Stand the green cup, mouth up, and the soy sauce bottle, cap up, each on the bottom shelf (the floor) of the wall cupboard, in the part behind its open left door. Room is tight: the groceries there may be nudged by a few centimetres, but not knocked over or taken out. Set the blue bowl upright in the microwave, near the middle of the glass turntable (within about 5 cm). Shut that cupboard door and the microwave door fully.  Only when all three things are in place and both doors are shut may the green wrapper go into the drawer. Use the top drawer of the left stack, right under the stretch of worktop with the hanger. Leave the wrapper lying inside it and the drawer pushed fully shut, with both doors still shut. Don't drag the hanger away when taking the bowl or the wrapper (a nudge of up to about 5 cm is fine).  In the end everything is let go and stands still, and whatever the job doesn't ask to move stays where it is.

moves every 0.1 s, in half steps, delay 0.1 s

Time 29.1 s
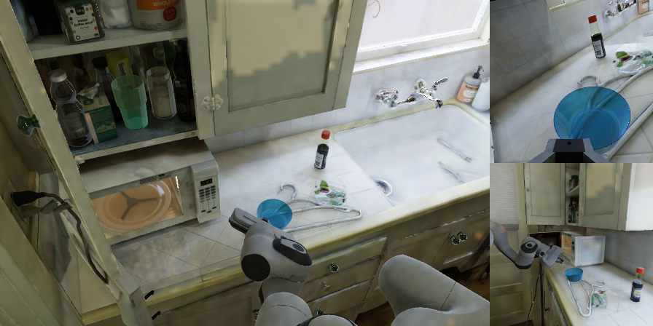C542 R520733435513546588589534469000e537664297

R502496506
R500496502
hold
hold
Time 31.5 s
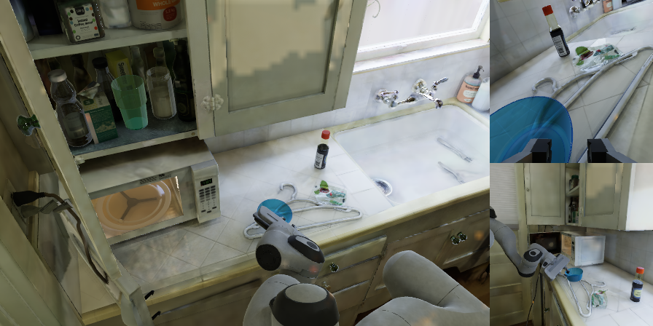C542 R540747444529551581580533450026e529666312

R506522522
R504514516
R500506504500500502474
R498504500500500500474
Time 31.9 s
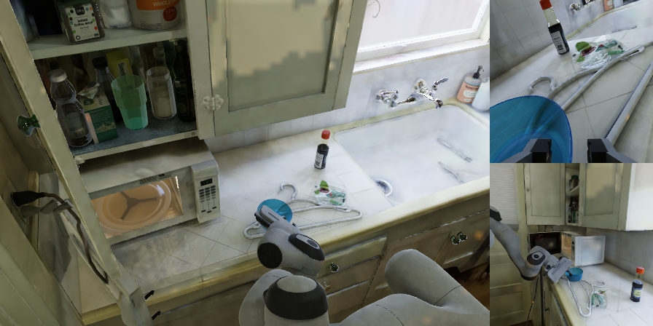C542 R542750448529551581580533450026e526669317

R500502500500500500491
hold
hold
hold
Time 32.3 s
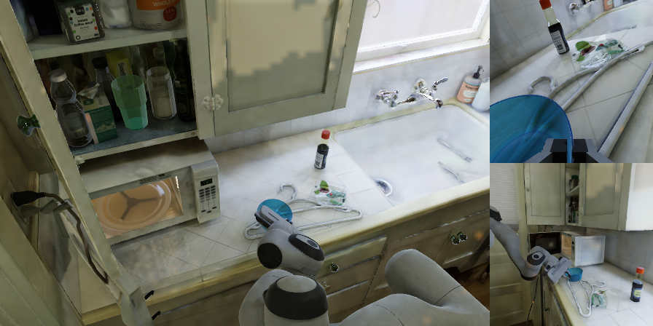C542 R541751448529551581580533450003e526669317

R500490500
R500476500
R492444496500496500497
R484422488
R436434466500482500497
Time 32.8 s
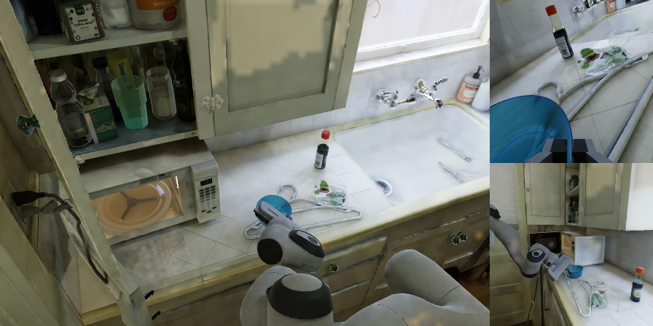C542 R540743448528551582581533452003e528665315

R394460450500470496497
R374484443502466496497
R384488451502468496498
R380488461502468498498
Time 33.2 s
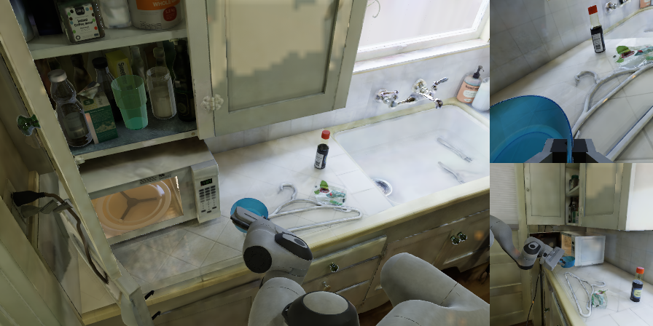C542 R518736438510550586590531471003e534660304

R376486463502468498498
R372484469502470498498
R370484473502474498498
R370484483502476498498
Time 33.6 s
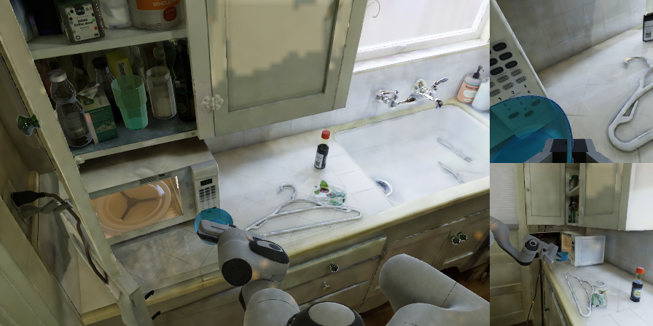C542 R491733429490550586595530494003e536660300

R370484487504478498498
R368482493504480498498
R366482495504480498498
R378484499502484498498
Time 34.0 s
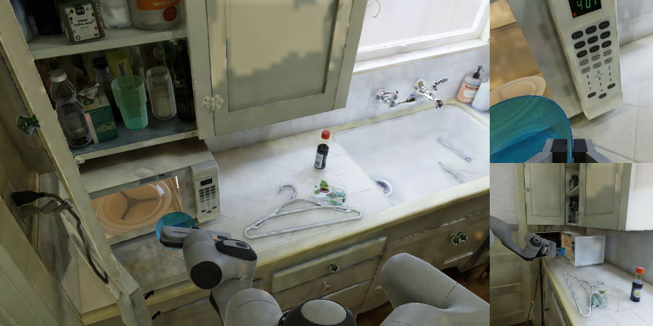C542 R463730425476548585595528511003e533663304

R396486502502486500498
R430492502502492500498e484524522
R456496500500494500498e490520512
R484502498
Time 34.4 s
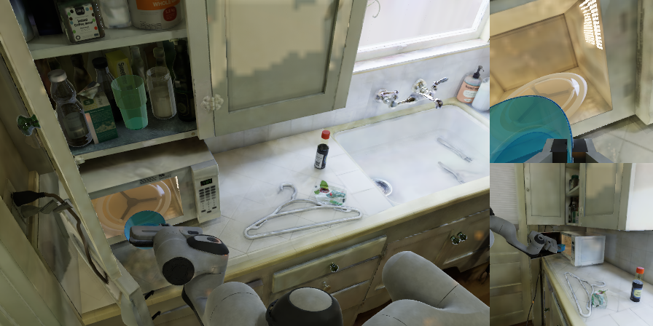C542 R445727426469547583594527520003e530666310

R496500500
R502498504
hold
R498498498
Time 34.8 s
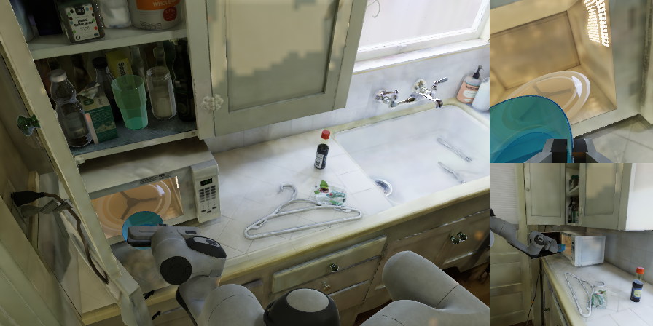C542 R443727426469547582594527520003e529667310

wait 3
R492500510
R484502522500502500498
R462510548502504500498
R448516564502506498498
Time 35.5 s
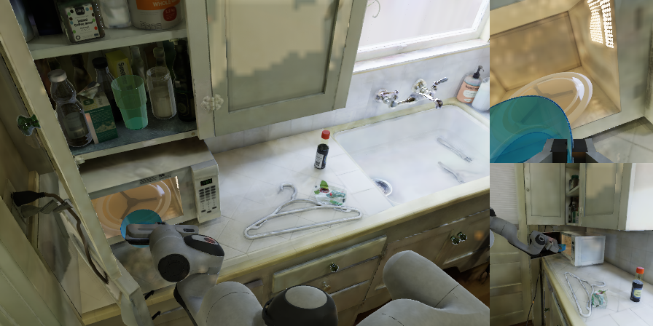C542 R441727428469547583594527520003e528668314

R440520574
R442514574500504500498
R450510570
R456512566
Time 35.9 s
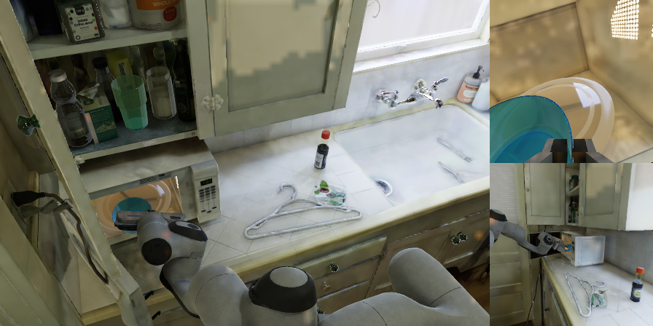C542 R430730443472546584595527517003e523677329

R462512564
R464510566
R466510566
R468510564
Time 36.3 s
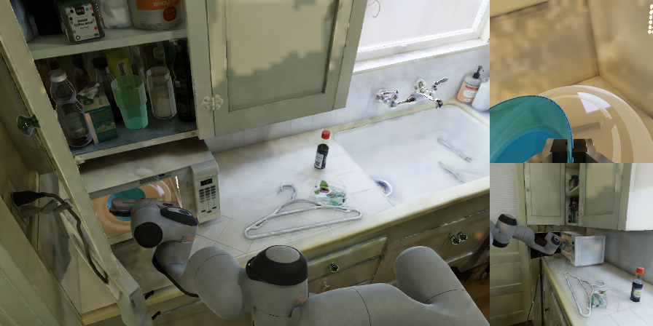C542 R423731457472546584595527517003e522683345

R472514554
R476516546
R486516522
R492512504
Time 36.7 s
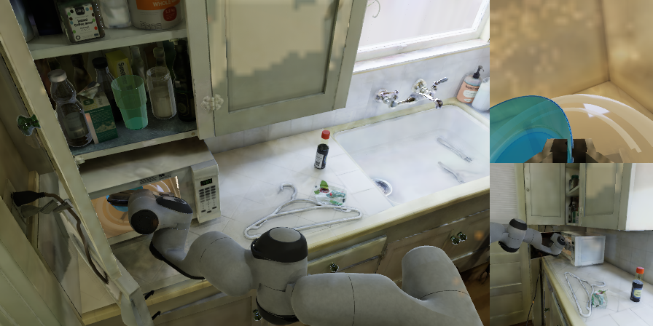C542 R419734468472547584595527517003e524689361

R498508494500502498528e500492504
R500506496500502498528e500488504
R502502502498502500522
hold
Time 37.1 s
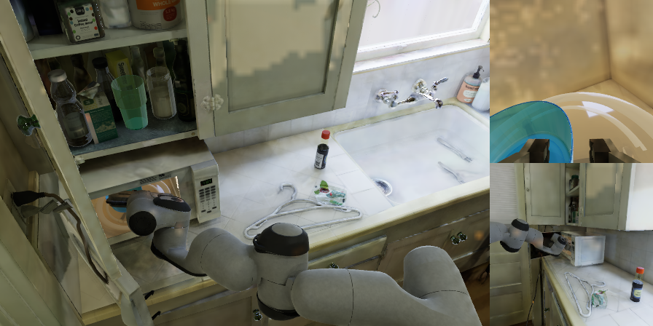C542 R418734468473546584595526516031e525689364

R498506498
R498504498
hold
R504496494
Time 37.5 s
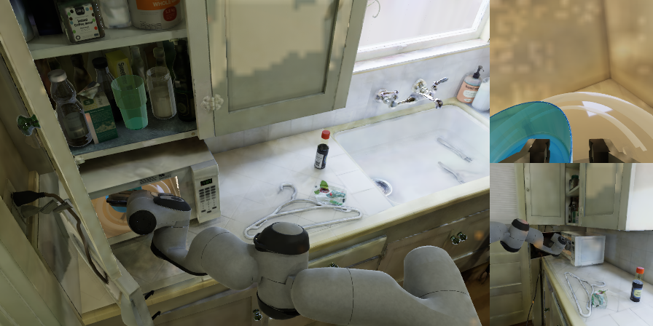C542 R418735468473547584595526516029e525689363

R506488488
R512474468
R518464454
R534474426
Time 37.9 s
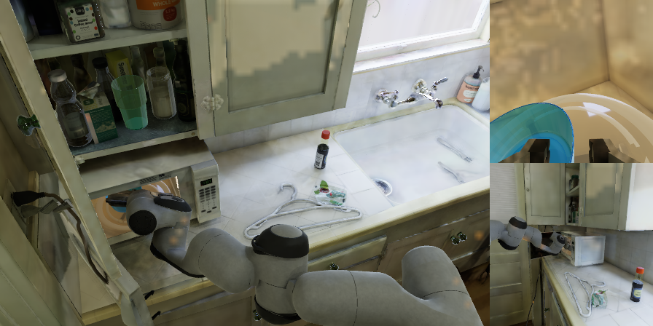C542 R419731464473547584595527516029e524685357

R546488408
R562492402498502496500
R570486408496506494500
R592470426490514486500
